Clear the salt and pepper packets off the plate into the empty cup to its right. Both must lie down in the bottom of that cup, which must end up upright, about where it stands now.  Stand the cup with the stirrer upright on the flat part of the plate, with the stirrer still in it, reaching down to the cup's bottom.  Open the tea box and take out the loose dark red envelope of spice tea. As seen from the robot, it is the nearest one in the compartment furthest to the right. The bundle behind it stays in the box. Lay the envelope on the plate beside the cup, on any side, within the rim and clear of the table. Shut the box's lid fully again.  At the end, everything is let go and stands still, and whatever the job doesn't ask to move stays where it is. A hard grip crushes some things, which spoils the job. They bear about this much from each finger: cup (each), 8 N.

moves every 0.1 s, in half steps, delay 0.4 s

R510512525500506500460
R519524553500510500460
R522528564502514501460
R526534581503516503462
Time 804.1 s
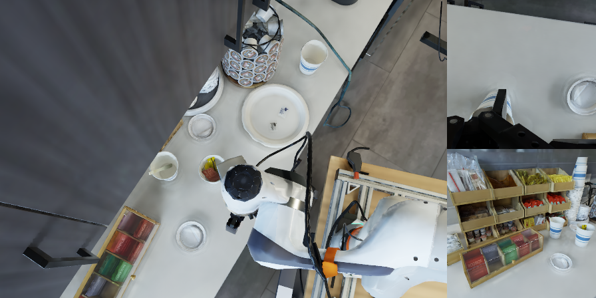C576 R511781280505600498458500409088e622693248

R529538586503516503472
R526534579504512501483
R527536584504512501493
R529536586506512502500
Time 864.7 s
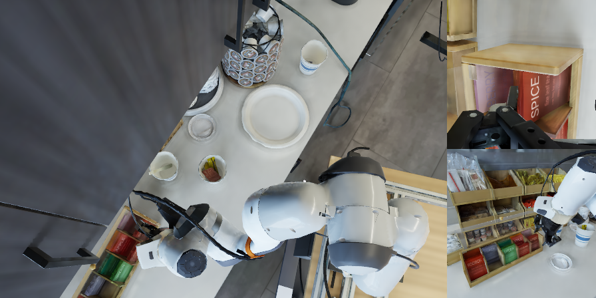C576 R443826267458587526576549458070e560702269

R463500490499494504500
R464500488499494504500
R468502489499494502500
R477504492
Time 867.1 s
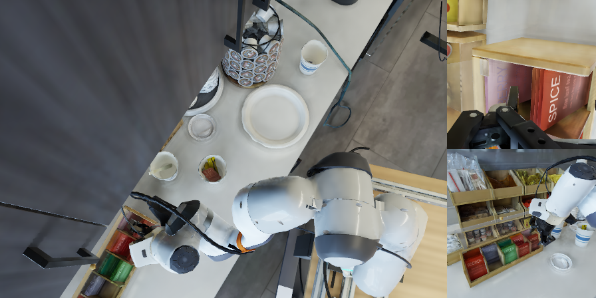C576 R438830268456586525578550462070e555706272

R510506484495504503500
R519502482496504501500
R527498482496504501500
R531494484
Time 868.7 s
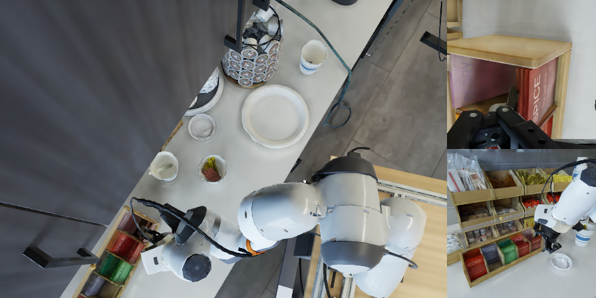C576 R445832263456587524578550462070e558704269

R467508516
R471508515
R476510512
R478500511
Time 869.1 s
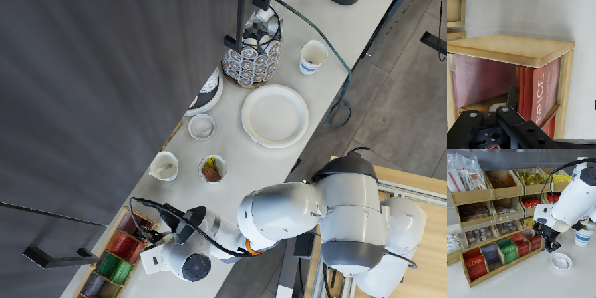C576 R444831264456586524577551461070e558704269

R481490509
R491482504490502485500
R503474497482504473500
R509476496483502471500
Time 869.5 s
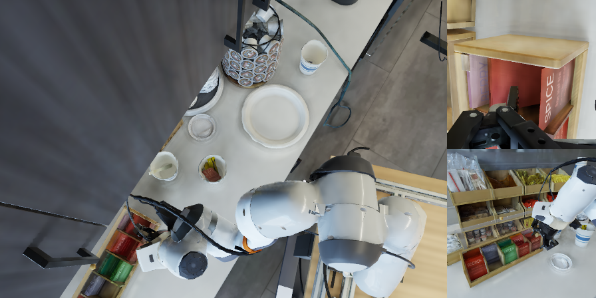C576 R441830265455586525576552461070e557704270

R512480495486502476500
R514488495489502478500
R514494495489502480500
R509496496491502485470
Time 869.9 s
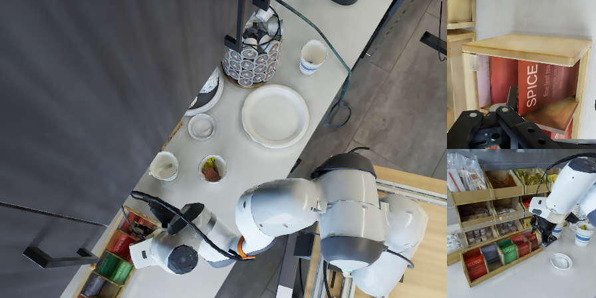C576 R440826265462591520580542458070e558704271

R505500497492502490470
R502502499494502492473
R502504499495502495483
R502504499495502495494
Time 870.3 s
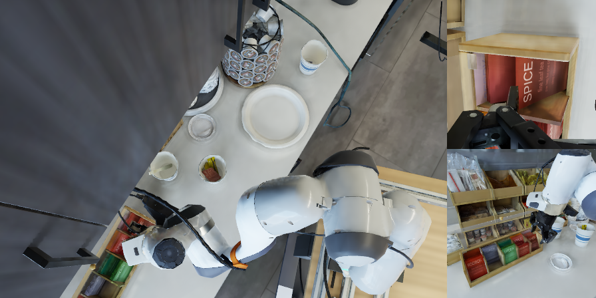C576 R441824265470594517583534457067e559704272

R501504498495502497500
R499504498
R497504497
R496504499
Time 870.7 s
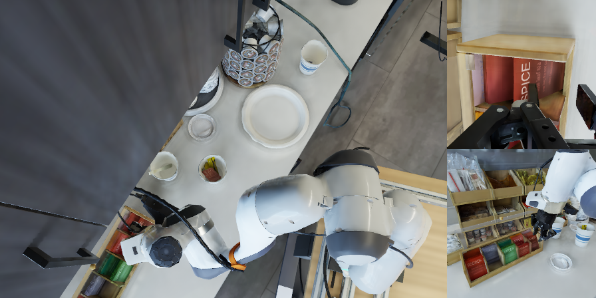C576 R442824265471594516584533457040e559704273

hold
hold
hold
hold
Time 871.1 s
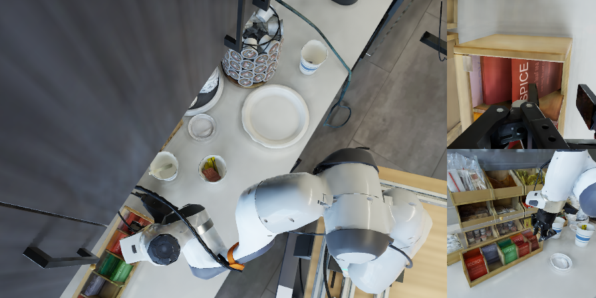C576 R442824265473595515584531456040e559704273

hold
hold
hold
R490502508507500512500
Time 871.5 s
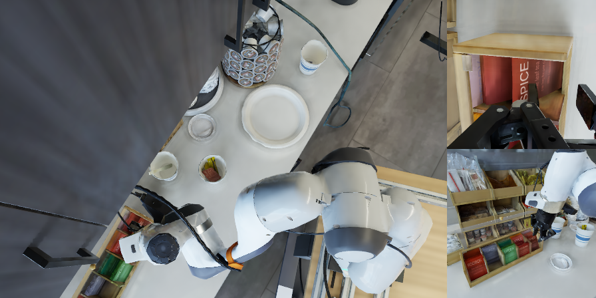C576 R442825265473595514584531455040e559704274

R478506513514502524500
R466512518520502534500
R467518516519502538500
R471520507514500535500
R475518502509500529500
R480516499503500519500
R480514497499500512500
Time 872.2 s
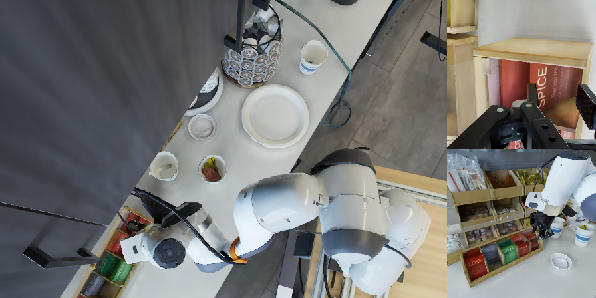C576 R437825268461589523579545459040e557705273

R483516493497498505500
R486522492494498500500
R490526491493498496500
R495530488491498494500
